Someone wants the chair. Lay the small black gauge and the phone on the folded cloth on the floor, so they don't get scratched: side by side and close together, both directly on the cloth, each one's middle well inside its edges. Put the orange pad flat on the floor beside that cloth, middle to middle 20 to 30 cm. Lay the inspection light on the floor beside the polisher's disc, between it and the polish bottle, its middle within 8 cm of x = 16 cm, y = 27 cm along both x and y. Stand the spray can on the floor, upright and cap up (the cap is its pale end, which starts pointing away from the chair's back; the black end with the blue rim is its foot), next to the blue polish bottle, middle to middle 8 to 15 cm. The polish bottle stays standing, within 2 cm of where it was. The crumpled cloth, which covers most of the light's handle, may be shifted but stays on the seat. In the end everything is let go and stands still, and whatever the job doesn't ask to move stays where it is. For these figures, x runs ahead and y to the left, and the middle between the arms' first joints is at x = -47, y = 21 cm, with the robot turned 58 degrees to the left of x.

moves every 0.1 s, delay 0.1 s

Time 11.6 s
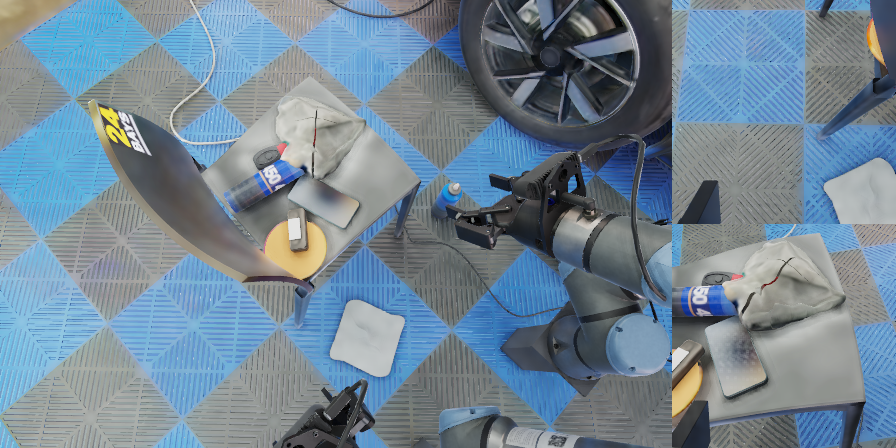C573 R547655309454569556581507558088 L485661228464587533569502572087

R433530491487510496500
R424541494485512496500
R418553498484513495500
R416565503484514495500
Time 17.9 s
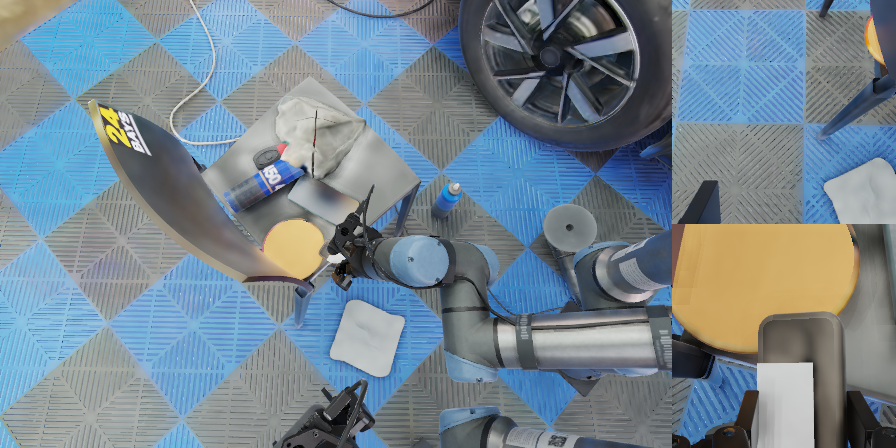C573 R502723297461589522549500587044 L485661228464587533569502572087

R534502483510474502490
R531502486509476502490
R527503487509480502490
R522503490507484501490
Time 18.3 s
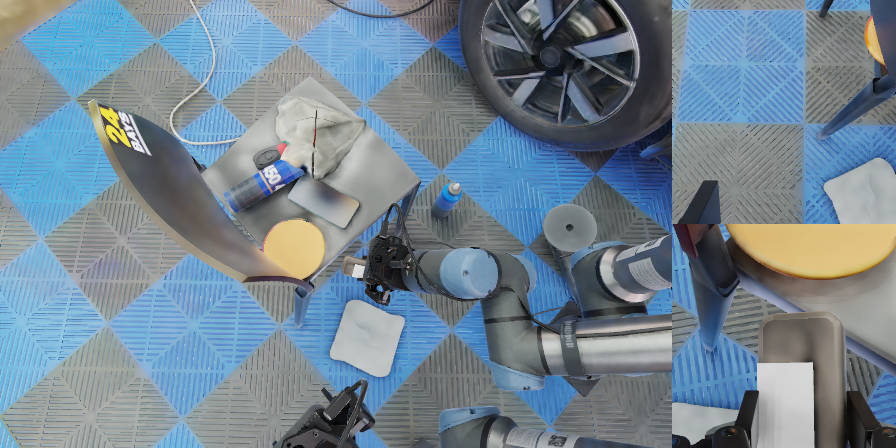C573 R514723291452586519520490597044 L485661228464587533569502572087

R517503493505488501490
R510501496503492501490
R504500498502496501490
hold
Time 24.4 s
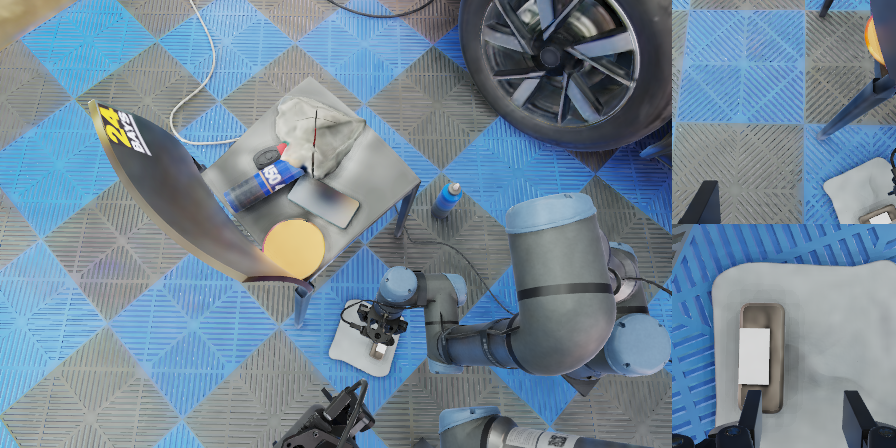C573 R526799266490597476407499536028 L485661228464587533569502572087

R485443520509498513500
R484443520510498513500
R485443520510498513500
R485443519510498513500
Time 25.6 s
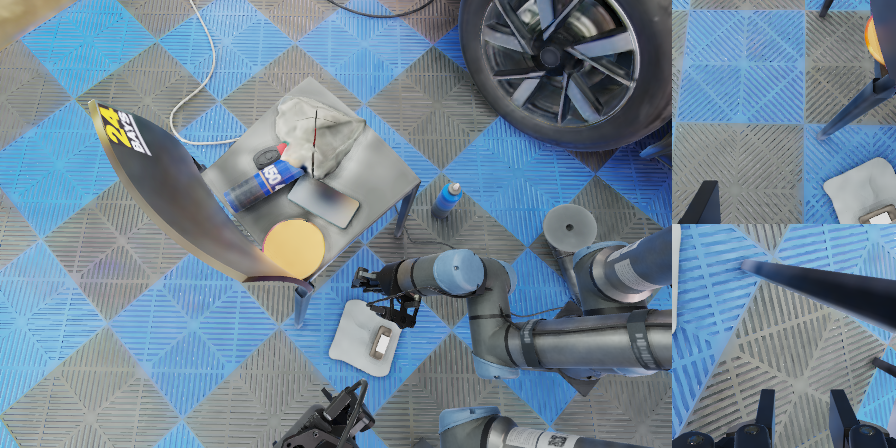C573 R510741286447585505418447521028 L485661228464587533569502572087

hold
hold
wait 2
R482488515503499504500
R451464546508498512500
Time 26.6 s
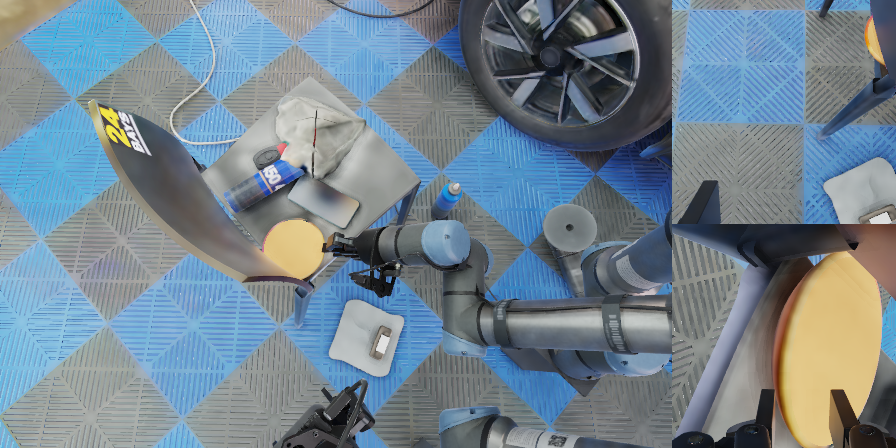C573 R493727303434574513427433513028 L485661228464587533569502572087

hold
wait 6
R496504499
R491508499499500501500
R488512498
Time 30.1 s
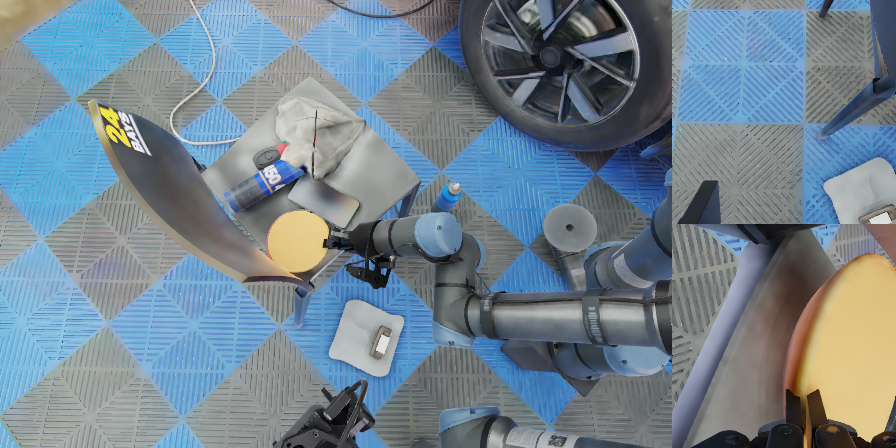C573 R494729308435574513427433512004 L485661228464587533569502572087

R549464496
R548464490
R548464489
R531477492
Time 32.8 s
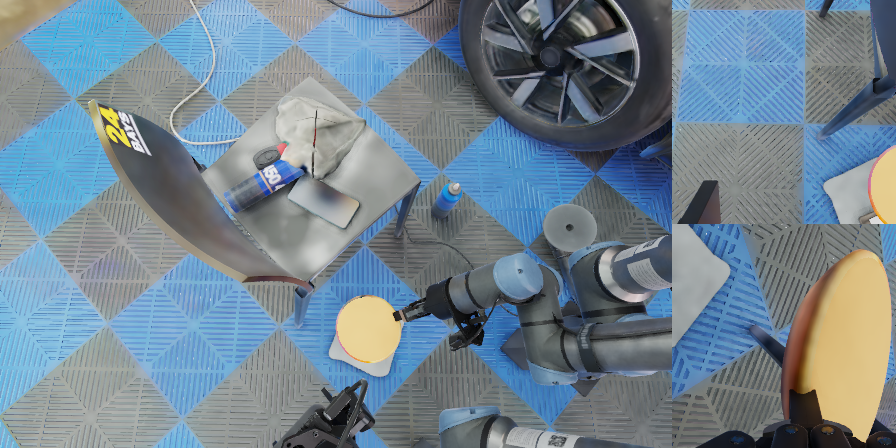C573 R528740266442580482428440465000 L485661228464587533569502572087

R447521483498491499500
R441529481498490500500
R437539480497490500500
R436549480497489500500
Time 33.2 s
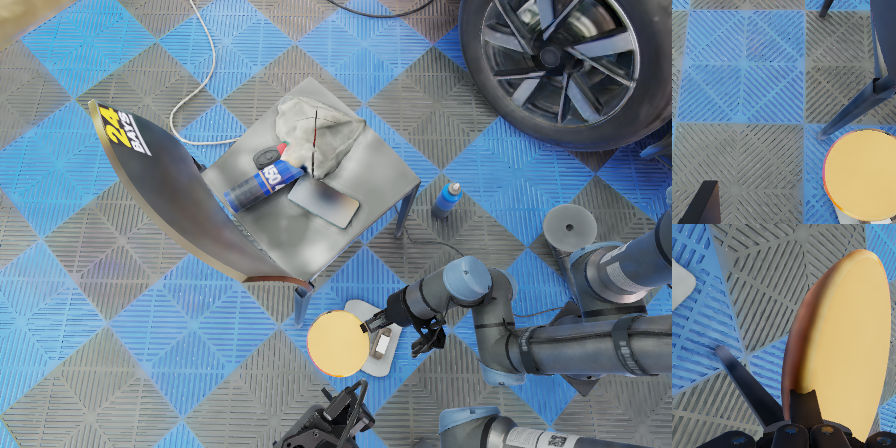C573 R510748260445579475432439459000 L485661228464587533569502572087

R437559480496488500500
R442568480497488501500
R448576481496488502500
R456583483496488502500
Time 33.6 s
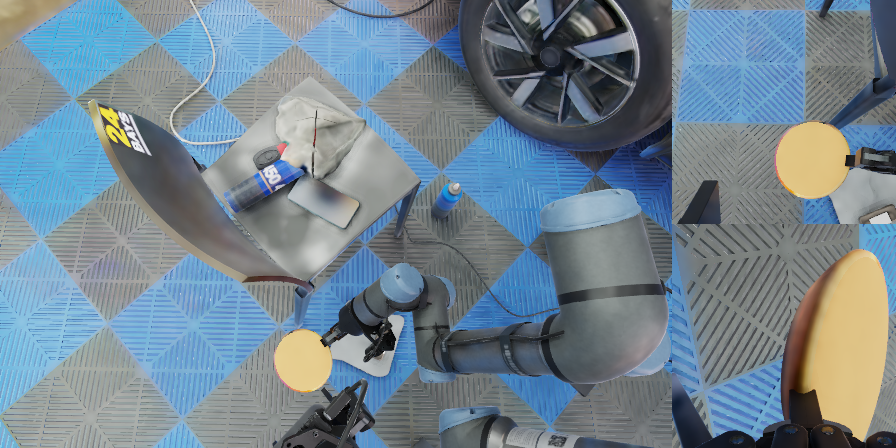C573 R488769253449578463439437452000 L485661228464587533569502572087

R464587485496489502500
R474587487497489501500
R483584488497490502500
R491578490497491502500
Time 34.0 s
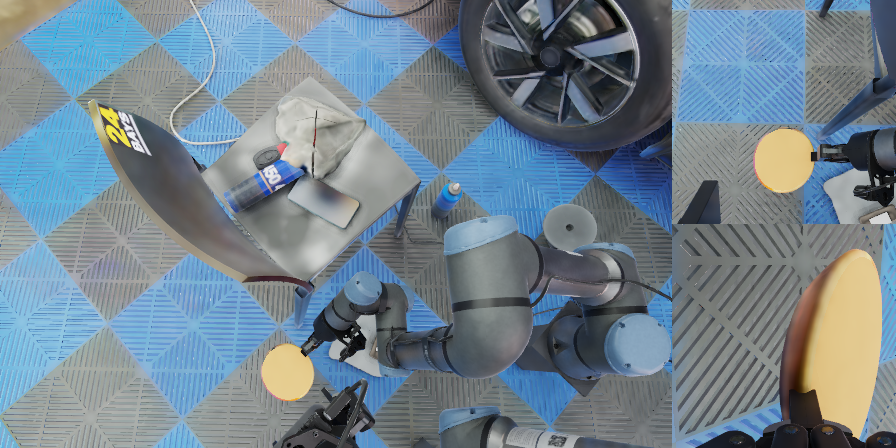C573 R475799247453574453448433447000 L485661228464587533569502572087

R497570492497493502500
R502558494497494501500
R503544496498496501500
R503527497
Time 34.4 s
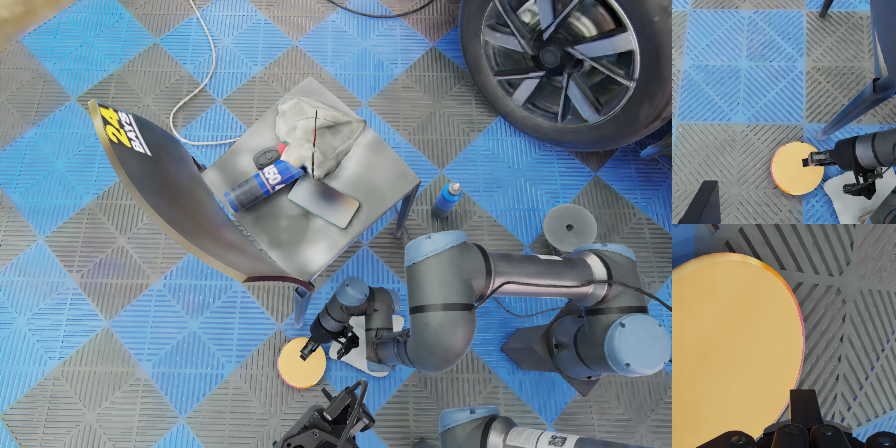C573 R474823244456571446455430445000 L485661228464587533569502572087

R500500500
R500500500
hold
R500506500
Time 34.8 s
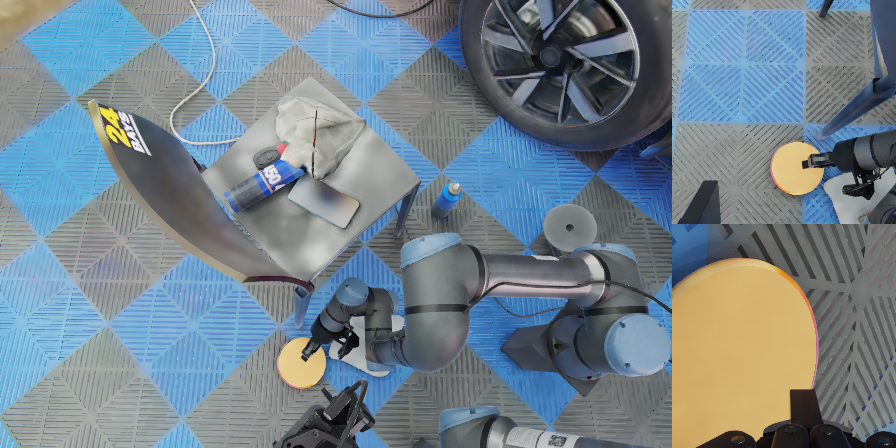C573 R474826244456571445456430444000 L485661228464587533569502572087

hold
hold
R504503505501500499528
R507505510502499499528
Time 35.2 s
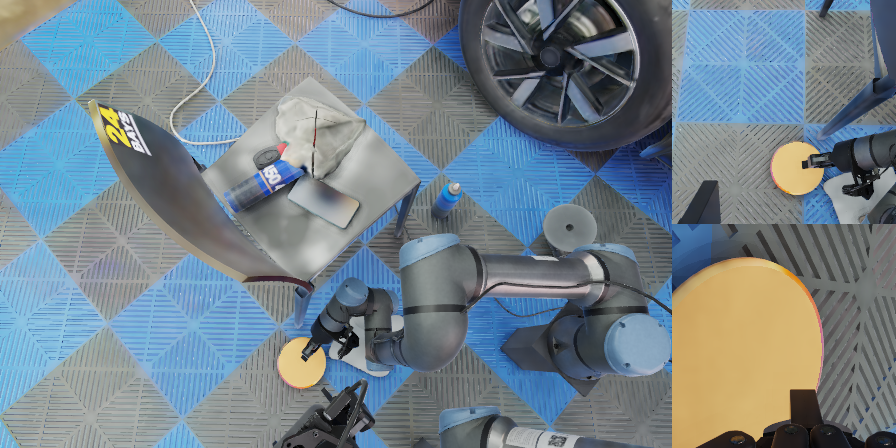C573 R474827244456571445456430444000 L485661228464587533569502572087

R510507514503499498527
R508505513502499498515
R508504512502499498500
R506503511
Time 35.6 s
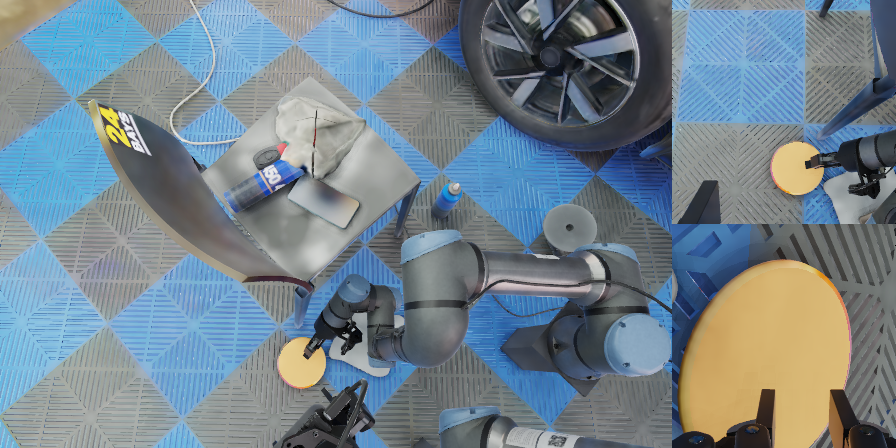C573 R478830248459574447454433442028 L485661228464587533569502572087

R506502509502499499500
R505502508
R505503508502499499500
R504502508
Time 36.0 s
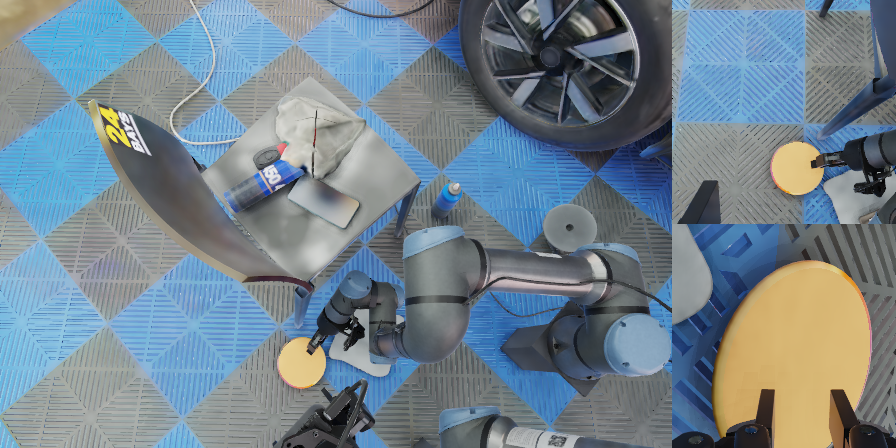C573 R480831251460575448454434440028 L485661228464587533569502572087

R504503507502499499500
R504501506
R503501506
R503501506501500499500
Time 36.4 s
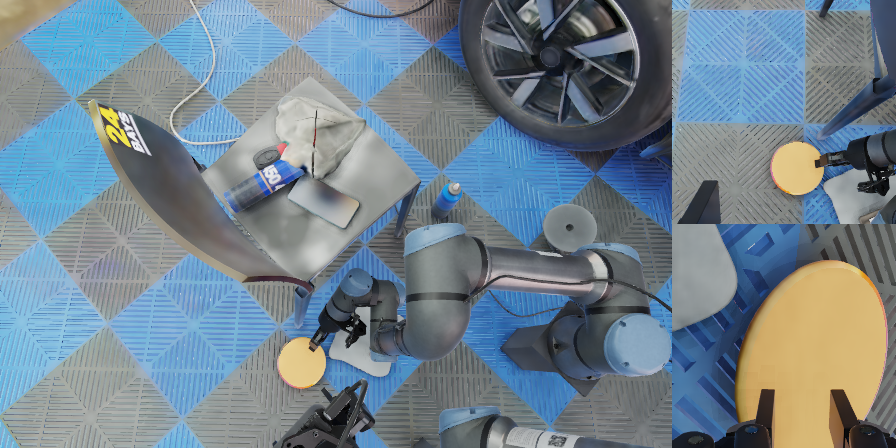C573 R482832253461577449454436438028 L485661228464587533569502572087

R502501505
R502501504
R501500504
R502500504
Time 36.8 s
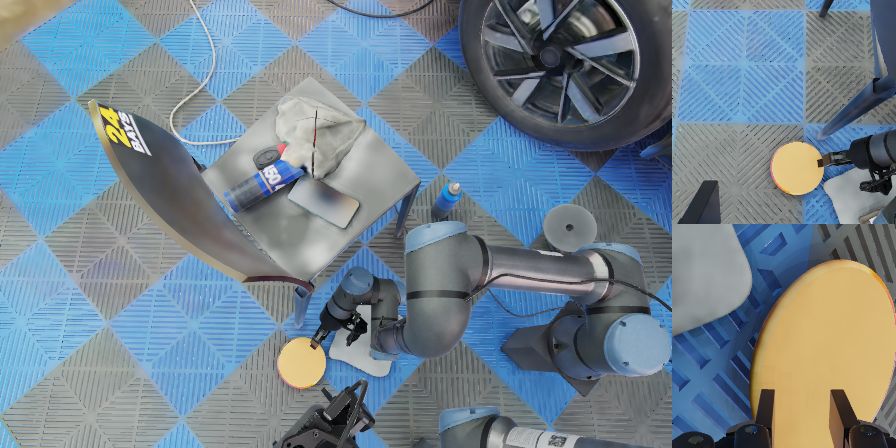C573 R482833255462577449454437438028 L485661228464587533569502572087

R502500503
R502501503501500499500
R501501502
R502501503
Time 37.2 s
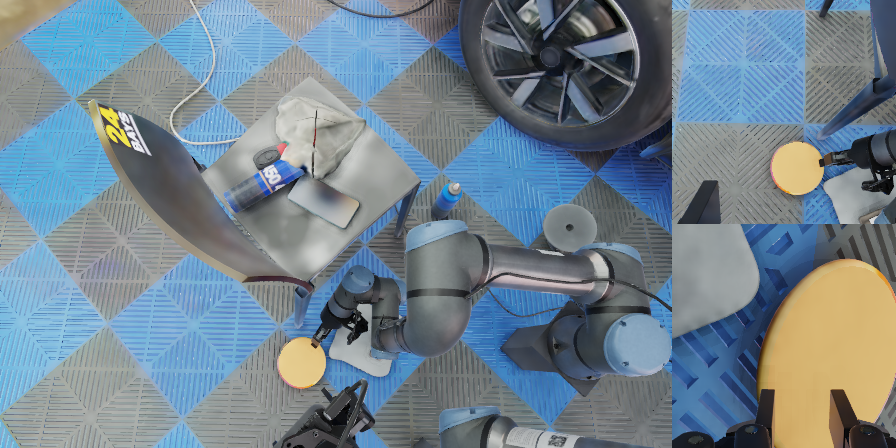C573 R483833256462578450453437438028 L485661228464587533569502572087

R501499502
R501499503
R501499503
R501500502500499500500
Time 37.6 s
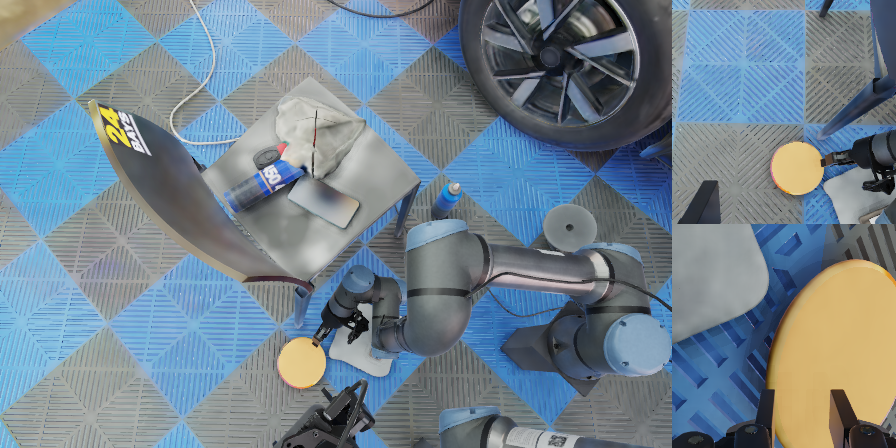C573 R484834257463578450453438437028 L485661228464587533569502572087

R501500502
R501500502
R501500503501500500500
R501500502
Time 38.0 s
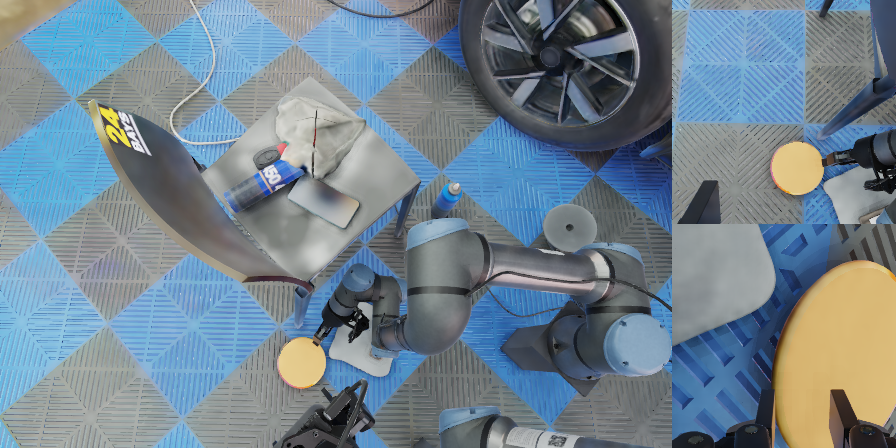C573 R484834257463578450453438437028 L485661228464587533569502572087

hold
R499498500
R499498500
hold
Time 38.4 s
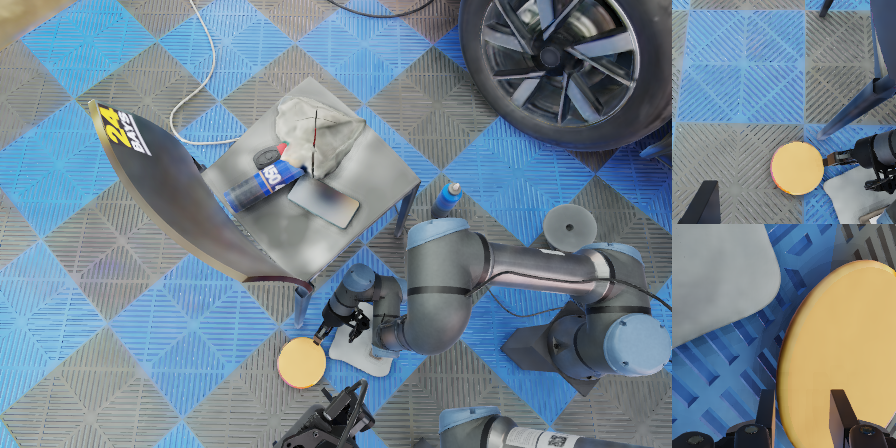C573 R484834258463579451453438436028 L485661228464587533569502572087

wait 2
R497504497
R494509495500500499500
R491513493
R493515493
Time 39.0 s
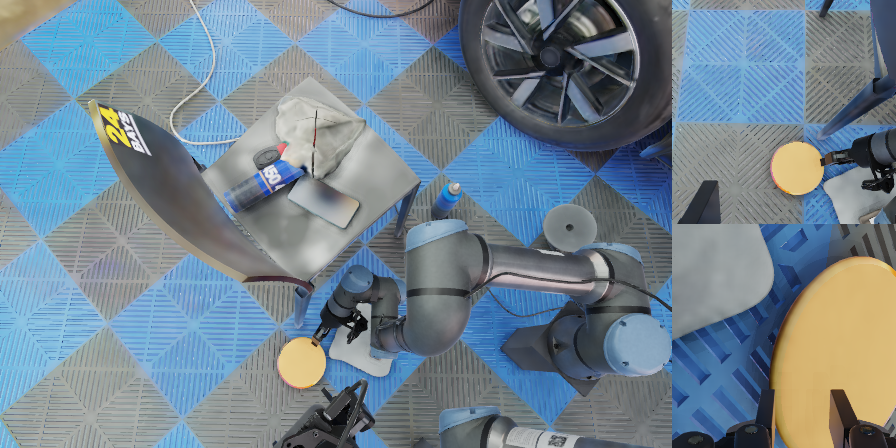C573 R483835257463579451453439436028 L485661228464587533569502572087

R495515492
R496516491
R497512493
R497510495
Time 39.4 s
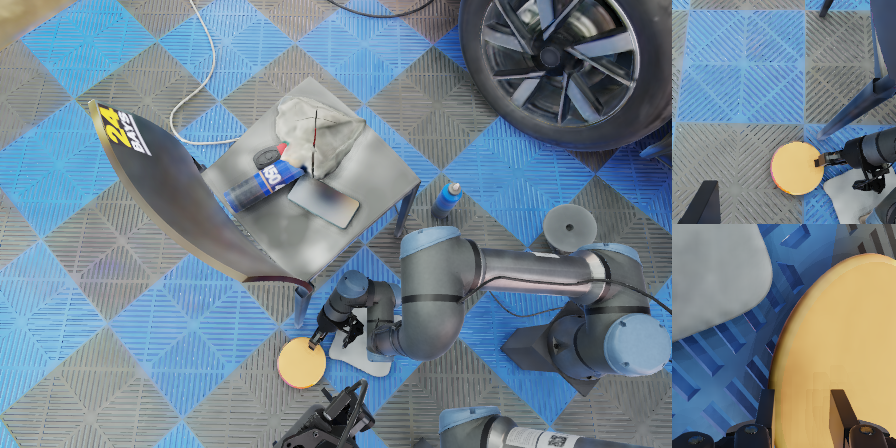C573 R480840253464579451453439436028 L485661228464587533569502572087

R498508497
R498507497
R499505498
R501505500500500499490
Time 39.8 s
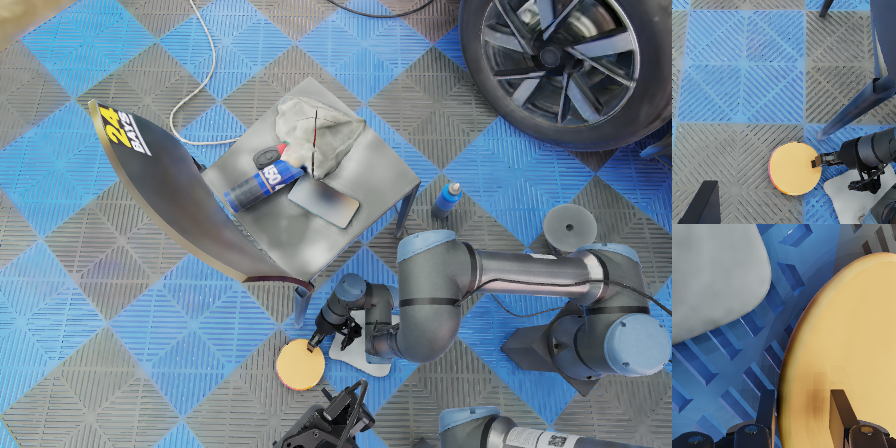C573 R479842252464579451453439436028 L485661228464587533569502572087

R503506503500500499491
R503505503500500499472
R502503502500500500481
R501502500500500500482
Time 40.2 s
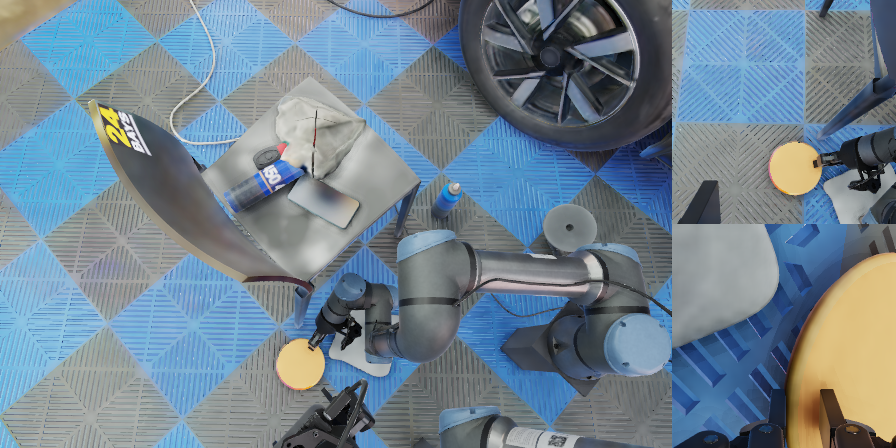C573 R480843253464579451453439436013 L485661228464587533569502572087

R501502500500500500493
R502503500500500500493
R502503500500500500493
R502502500
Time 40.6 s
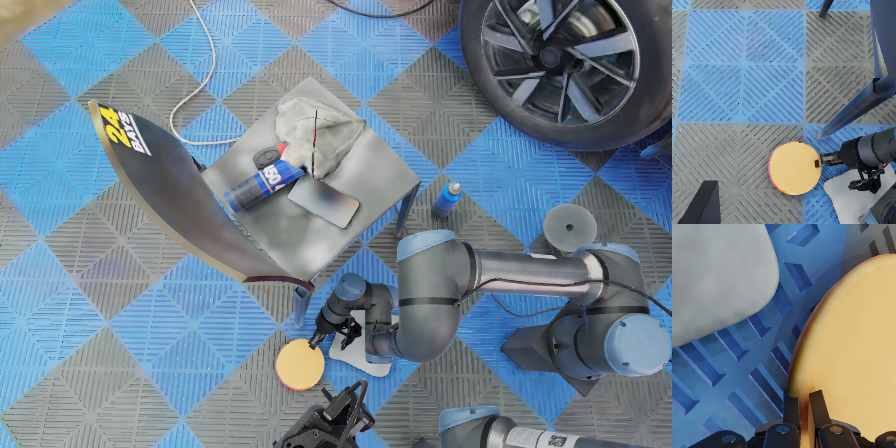C573 R480843253464579451453439436006 L485661228464587533569502572087

hold
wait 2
R500491500
R500481500
R491474490502500498495
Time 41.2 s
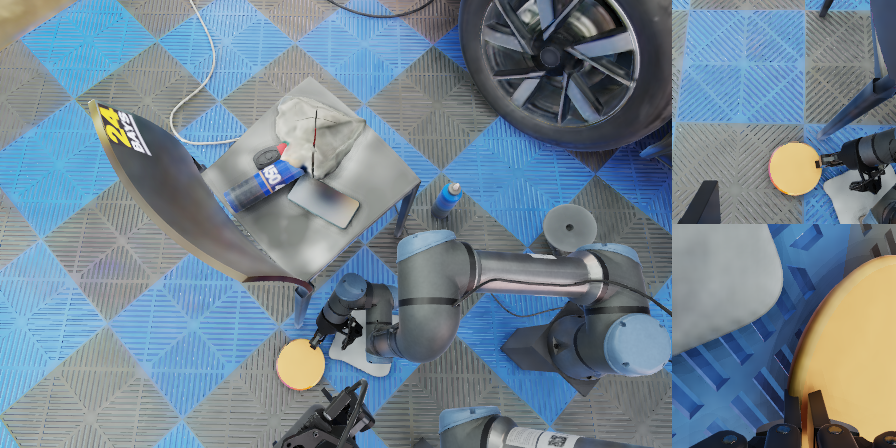C573 R481841253465579451453439436005 L485661228464587533569502572087

R482473480505499497495
R484483481504499498495
R491490492
R497497500
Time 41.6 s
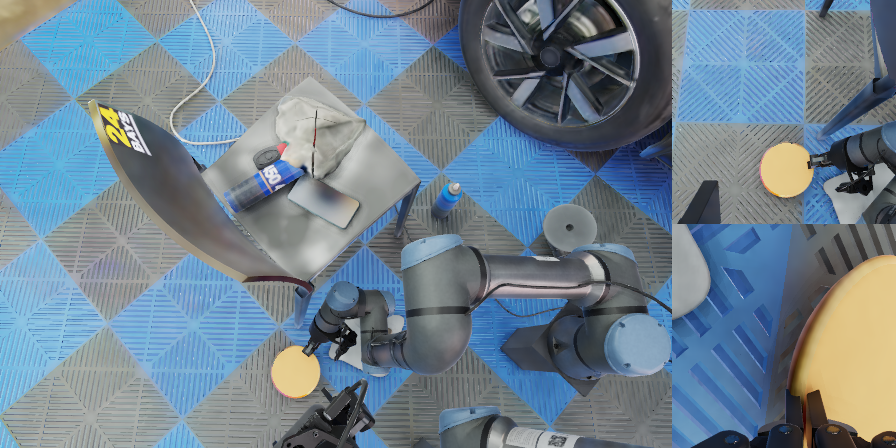C573 R477835248468582454452443433004 L485661228464587533569502572087

R498498500
R499498500
R499498500
R499498500
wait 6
R499504500
R498508500500501500498
R499510500
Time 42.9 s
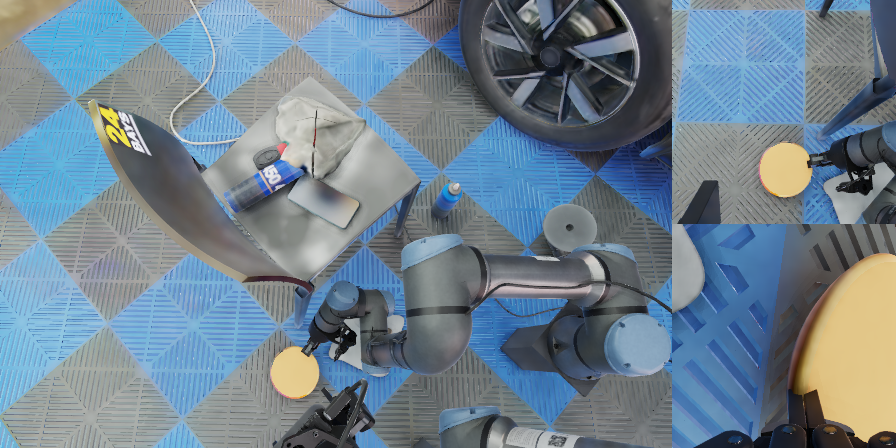C573 R476835248467582453452443434002 L485661228464587533569502572087

R501509500
R501509500
R501510500
R501509500
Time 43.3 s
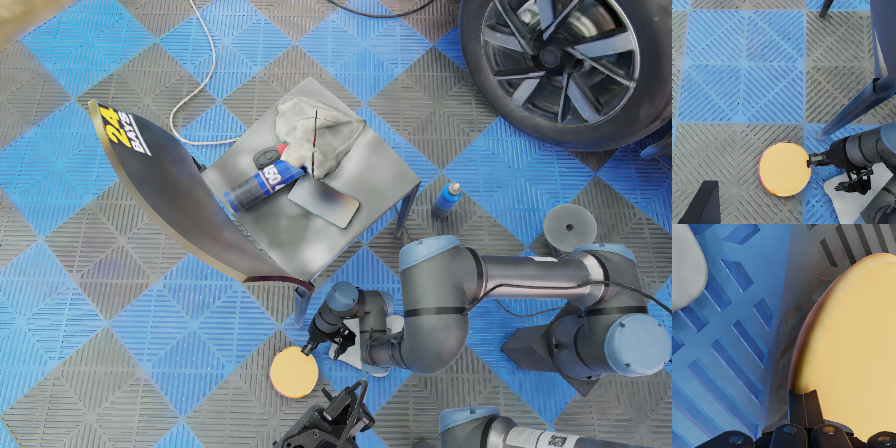C573 R476837248466582454451443434001 L485661228464587533569502572087

R501507499
R501504499500500500531
R501504500500500500532
R502503500500500500531
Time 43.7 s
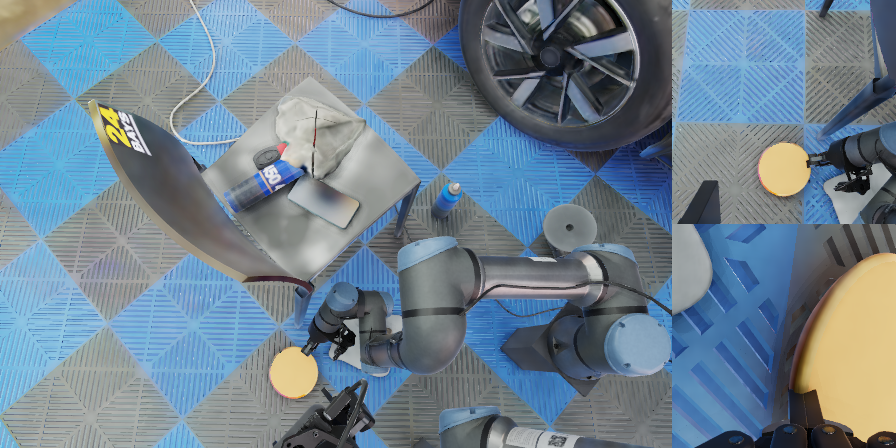C573 R475838248466582454452442434014 L485661228464587533569502572087

R502503500500500499518
R501502500500500500506
hold
hold
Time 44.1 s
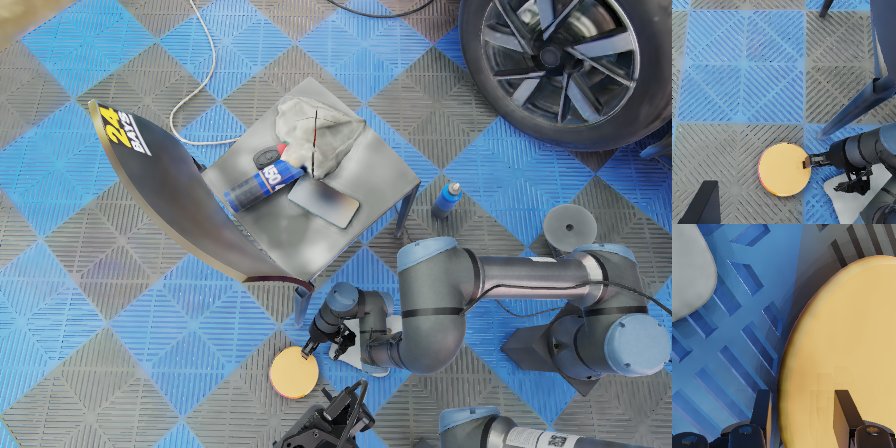C573 R476839248466582454451443434032 L485661228464587533569502572087

hold
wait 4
R505488506
R511475513
R513462516499507499540
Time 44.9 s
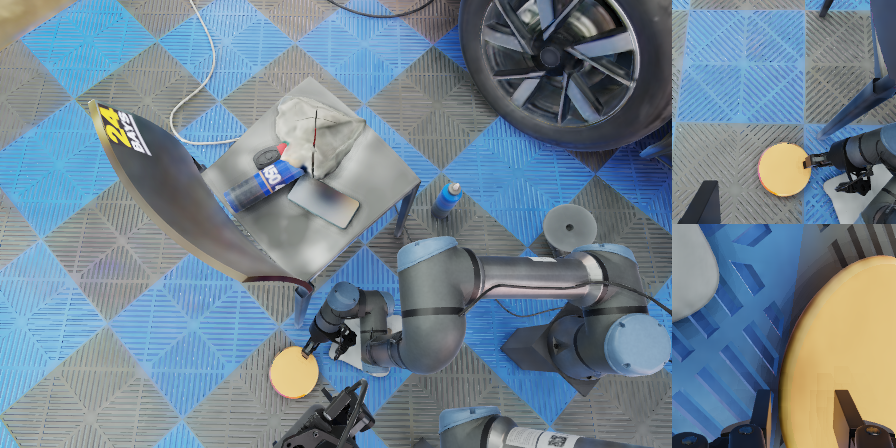C573 R478836250466582454451443434032 L485661228464587533569502572087

R511459514497515497540
R510457512496521496540
R510457512495521497540
R510457512495521497529
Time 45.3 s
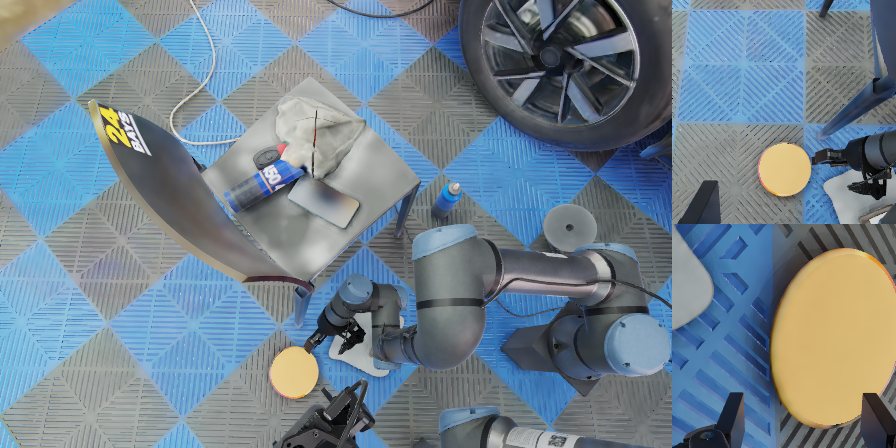C573 R482824254461582457439443446064 L485661228464587533569502572087

R510458512495521497517
R511457512495521497505
R511457512496521497500
R511457511496521497500
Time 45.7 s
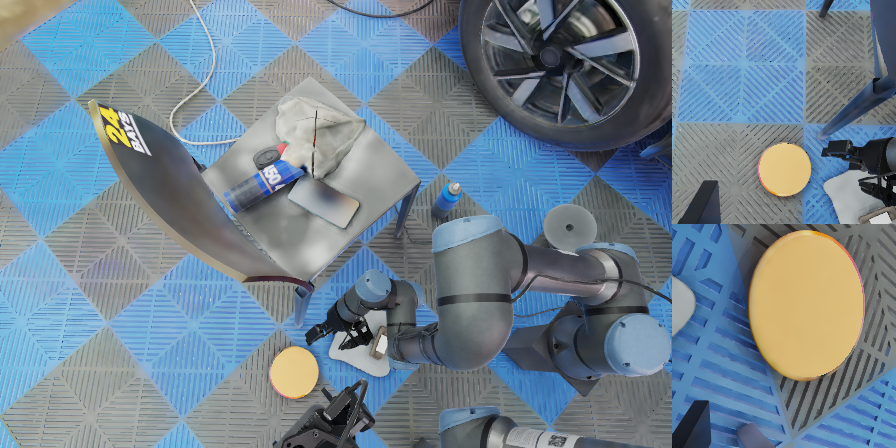C573 R486809258454581463425443468087 L485661228464587533569502572087

R510457511496521497500
R511458511495521497500
R511458511495521497500
R511458512495521497500
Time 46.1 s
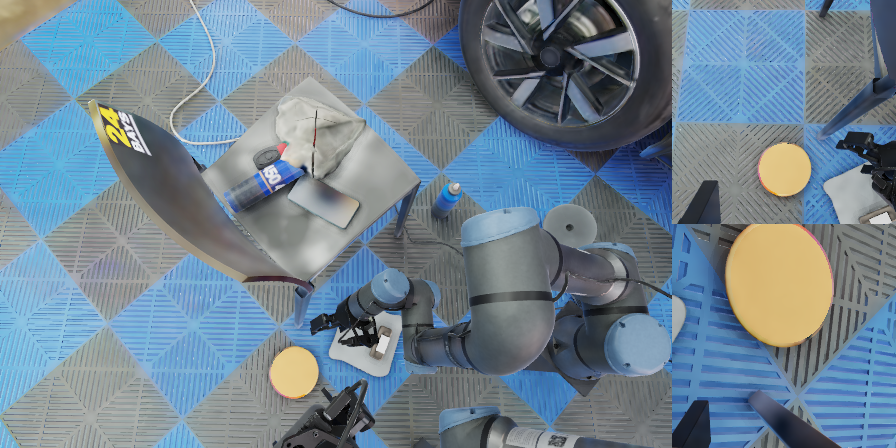C573 R490795262449581472417445492087 L485661228464587533569502572087

R511458512495521497500
R512458512495521497500
R512458511495521497500
R512458511496521497500
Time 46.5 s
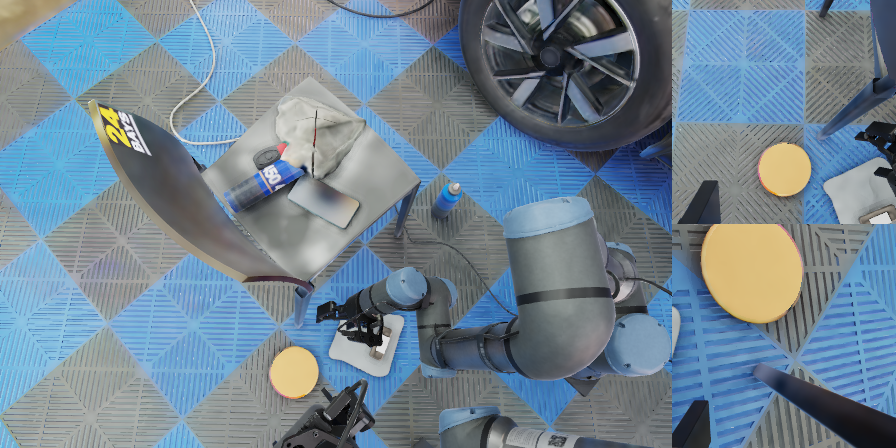C573 R495778267446582482416450521087 L485661228464587533569502572087

R512458511496521496500
R512458511496521496500
R512458511495521497500
R512459511495521497500
